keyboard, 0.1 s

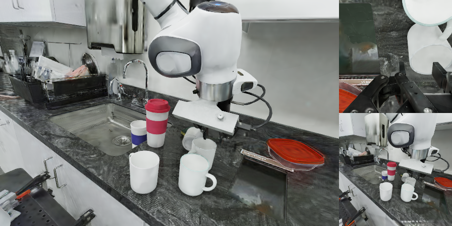R 152 243 451, 23 91 34, -83 0 56, 44. Camera 520, 3 36 93, 100 -8 0

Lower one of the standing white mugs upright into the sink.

> d3 f12 w4
